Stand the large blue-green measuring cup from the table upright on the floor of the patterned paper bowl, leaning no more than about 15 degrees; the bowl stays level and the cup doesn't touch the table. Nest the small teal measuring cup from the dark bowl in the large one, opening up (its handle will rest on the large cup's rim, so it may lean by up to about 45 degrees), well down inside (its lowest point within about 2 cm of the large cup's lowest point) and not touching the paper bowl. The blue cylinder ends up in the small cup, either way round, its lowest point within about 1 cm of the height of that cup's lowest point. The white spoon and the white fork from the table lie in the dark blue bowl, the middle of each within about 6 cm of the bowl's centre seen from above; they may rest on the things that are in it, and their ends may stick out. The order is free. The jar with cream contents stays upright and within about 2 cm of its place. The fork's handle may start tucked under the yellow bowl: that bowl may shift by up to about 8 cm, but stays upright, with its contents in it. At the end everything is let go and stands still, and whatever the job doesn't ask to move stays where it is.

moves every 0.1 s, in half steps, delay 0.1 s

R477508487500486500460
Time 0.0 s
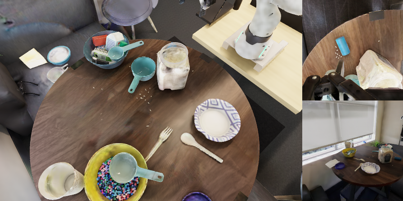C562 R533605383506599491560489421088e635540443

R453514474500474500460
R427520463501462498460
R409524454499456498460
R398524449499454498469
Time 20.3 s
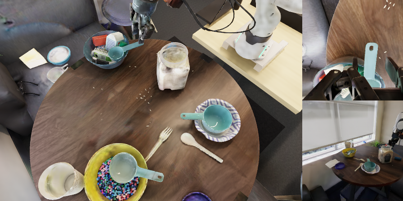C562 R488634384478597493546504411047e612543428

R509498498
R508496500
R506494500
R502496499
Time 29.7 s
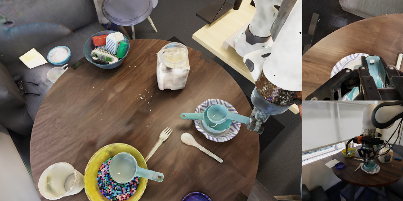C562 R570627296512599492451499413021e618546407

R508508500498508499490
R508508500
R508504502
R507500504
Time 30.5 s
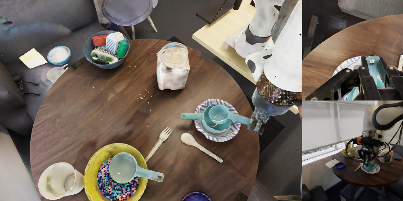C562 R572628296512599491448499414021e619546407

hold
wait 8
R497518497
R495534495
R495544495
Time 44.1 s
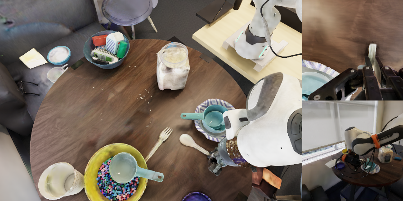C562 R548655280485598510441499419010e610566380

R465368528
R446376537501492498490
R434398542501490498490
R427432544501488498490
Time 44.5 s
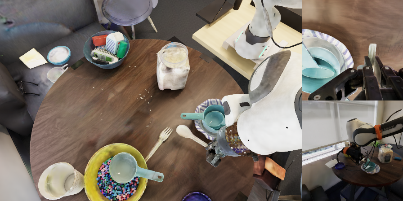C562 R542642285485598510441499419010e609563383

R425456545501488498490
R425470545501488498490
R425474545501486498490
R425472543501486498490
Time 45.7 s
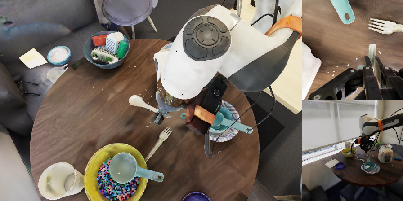C562 R507636310484598510451501413010e599561391

R438470551494486498490
R441472554494486498490
R444472557494486498490
R448474560494486498490
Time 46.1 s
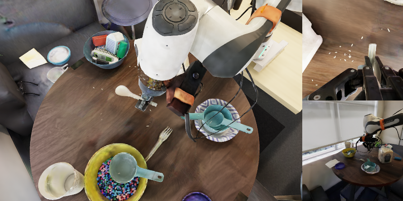C562 R496635320483598510455501411010e596561394

R451474563494486498490
R456474567494486498490
R458474567492486498490
R462474568492486498490
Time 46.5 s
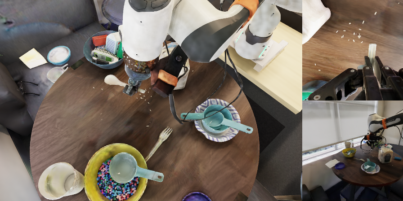C562 R487635331483598509459501409010e594560398

R463474571494486500490
R465474571494486500490
R469476572494486500490
R469476572494484498490
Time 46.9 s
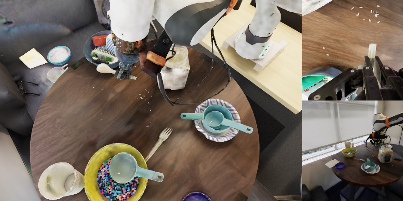C562 R480634344483598508463501407010e592559402

R469476574494484498490
R467474574494486500490
R467474574494486500490
R467474572494486500490
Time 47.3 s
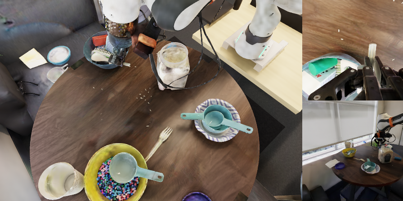C562 R474634357483598507467501406010e591557407

R468474570494486500490
R477476545494488500490
R481488536494488500490
R484498527493488502490
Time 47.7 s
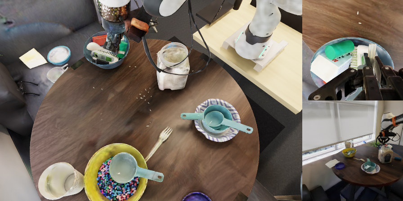C562 R469633369483598506470500404010e590556410

R486500519495490503491
R491506510496492501491
R496508499496494501491
R498508491496494501491
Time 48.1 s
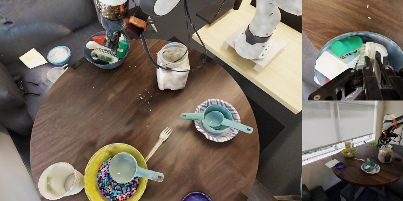C562 R467637373483598505472500404010e590556412

R497508489495494503491
R495500488495494503491
R496498486496494501491
R496496486496494501491
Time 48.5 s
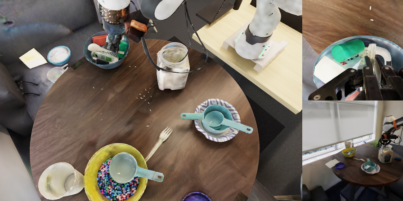C562 R467641374483598505472500404010e590556412

R494498486496494501491
R492500485495494503491
R492498485495494503491
R492494485495494503491
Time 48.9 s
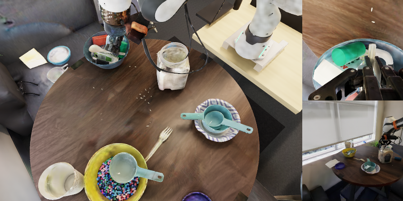C562 R468642374483598505472500404010e590556412

R492490485496494501491
R494488486496494501491
R494488486496494501491
R494488486496494501515
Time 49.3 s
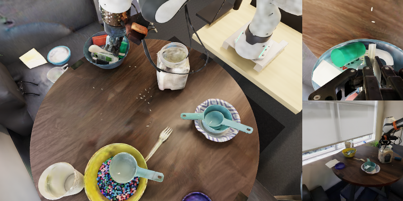C562 R467643374483598504473499404010e590556412

R494488486496494501515
R494488490498496499514
R493490494
R495490496
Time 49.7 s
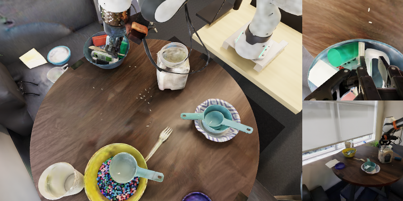C562 R467642373482598502475498403025e590556412

R497494497
hold
hold
R501504502
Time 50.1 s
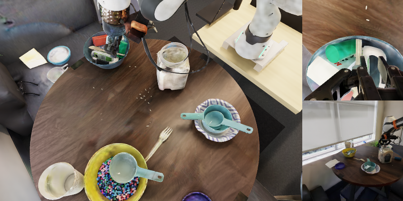C562 R467641372482598502476497403025e590556412

R499504502
R499504502
R498502501
hold
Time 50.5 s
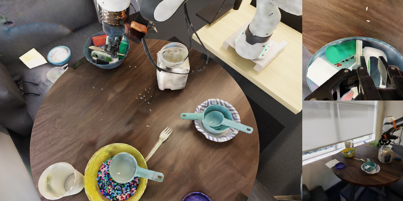C562 R467641372483598502476498403025e589557411

hold
hold
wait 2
R506460500
R512420501
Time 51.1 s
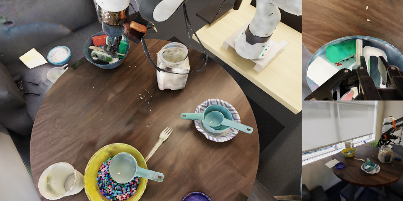C562 R466641372483598502476498403025e589557411

R531398507499488502500
R552390515499478504500
R578424526501462504528
R596460535501452504528
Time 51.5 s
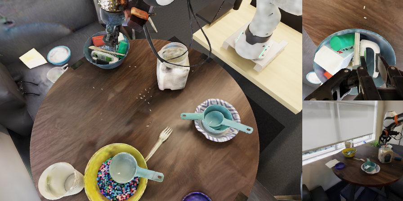C562 R468629371482598500481497402026e592554414

R609504541503448505525
R612530544502444507515
R612542544502444509505
R613546542502442509500
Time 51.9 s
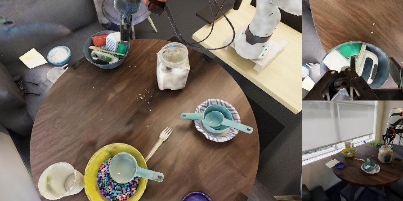C562 R480626375482598496505497400053e602547421

R613544542499442510500
R613542542499442510500
R613540542499444512500
R611540542497444512500
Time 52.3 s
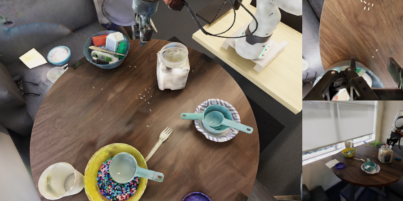C562 R492633380483598491533497406053e612543428

R611540542497444512500
R609540541497444512500
R602536537495446511500
R593532532495452511500
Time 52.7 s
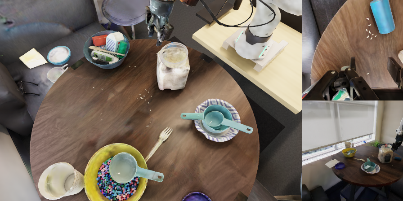C562 R505638385484598487557498418053e622541435

R580526525493460509500
R560518515493472509500
R552516508493476509500
R544514506493480509500
